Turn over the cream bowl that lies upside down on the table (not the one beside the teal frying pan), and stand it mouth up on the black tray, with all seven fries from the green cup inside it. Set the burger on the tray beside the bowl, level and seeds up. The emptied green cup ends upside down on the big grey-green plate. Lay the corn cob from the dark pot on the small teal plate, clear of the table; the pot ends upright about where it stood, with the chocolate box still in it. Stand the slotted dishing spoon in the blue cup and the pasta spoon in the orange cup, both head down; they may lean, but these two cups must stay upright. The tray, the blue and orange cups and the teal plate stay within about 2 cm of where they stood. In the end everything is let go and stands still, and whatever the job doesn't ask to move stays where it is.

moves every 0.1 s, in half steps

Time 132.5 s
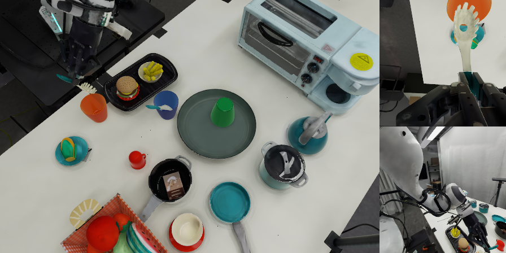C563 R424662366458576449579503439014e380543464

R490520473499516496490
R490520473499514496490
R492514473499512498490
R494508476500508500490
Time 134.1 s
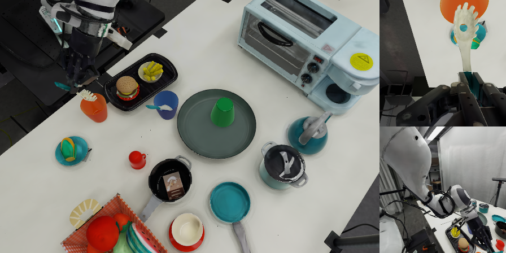C563 R423666362456576452574501433014e386542461

R500496502
R499498504
R499498504
R499498504
R499498504
R499498504
hold
R499500504
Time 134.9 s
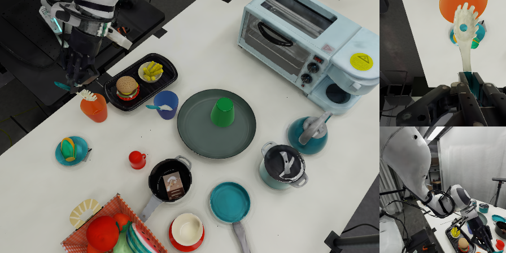C563 R423665362457576452574500433014e386542461

R497500503
R497502503
R497502503
hold
hold
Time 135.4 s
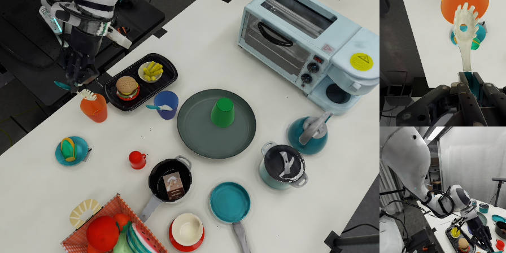C563 R423666362457577452575500433014e386542461

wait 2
R501520496
R501542494
R501560494
R502574490
R501576488
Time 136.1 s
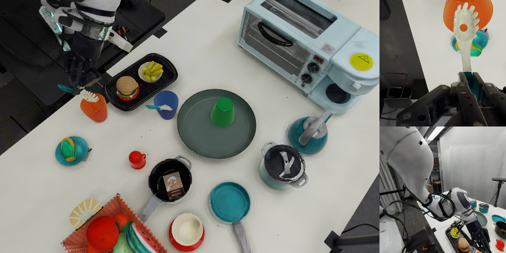C563 R422670363457577453575501434014e389542459

R501572486
R501566486
R502558484
R502550482
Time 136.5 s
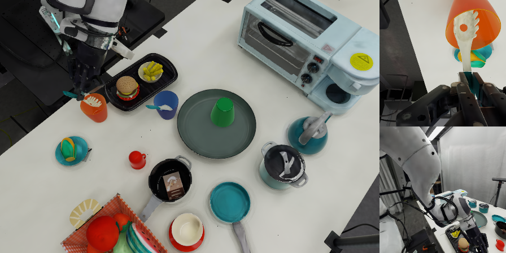C563 R422679364457577454575502434014e396543455

R503544480
R503540480
R505538481
R505528481
